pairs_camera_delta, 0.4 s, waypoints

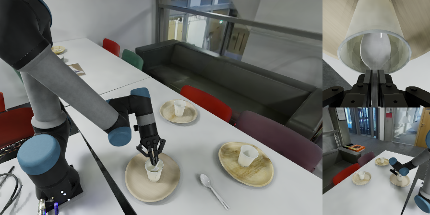R -28 220 722, 21 98 2, 93 -20 31, 6. Camera 735, 3 -80 -60

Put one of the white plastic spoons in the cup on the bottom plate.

position x=-1 y=+12 z=+8 rotation rx=-0.2 ry=-0.1 rz=+0.0 grip=+17
